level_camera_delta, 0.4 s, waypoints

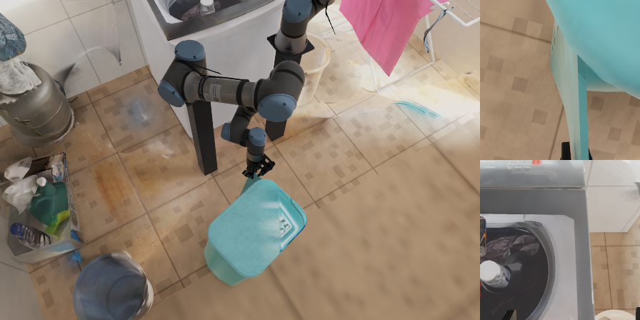R 120 943 1636, -22 89 41, 86 -2 50, 87. L 80 1681 751, -4 99 -15, -69 -13 -71, 10. Camera 2194, 1 90 45, 100 -1 0

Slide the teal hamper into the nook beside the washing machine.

L331501498508457513490
